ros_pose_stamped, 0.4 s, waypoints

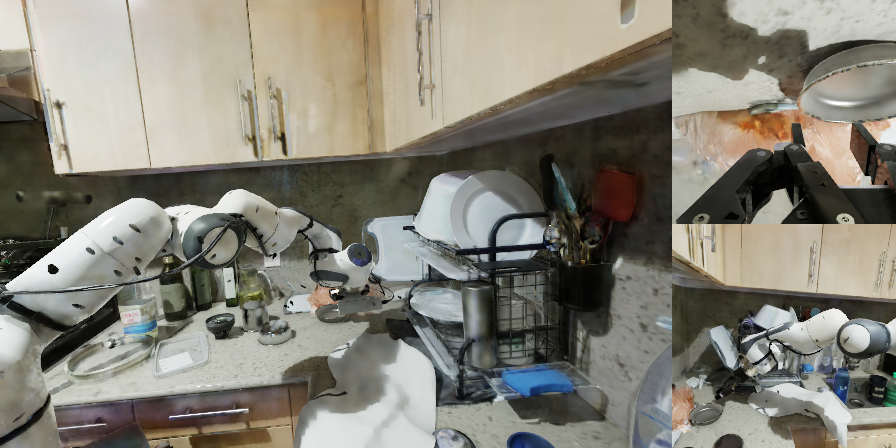R 846 139 76, 43 62 -65, -82 57 0, 40. Camera 69 -657 499, 68 72 -13, 72 -69 -7
pose: {position: {x: 0.8463, y: 0.1393, z: 0.0762}, orientation: {x: -0.421, y: 0.806, z: 0.194, w: 0.368}}
gripper: {position: 0.0399}

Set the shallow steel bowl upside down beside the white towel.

pose: {position: {x: 0.8796, y: 0.1688, z: 0.0259}, orientation: {x: -0.417, y: 0.792, z: 0.209, w: 0.395}}
gripper: {position: 0.0402}
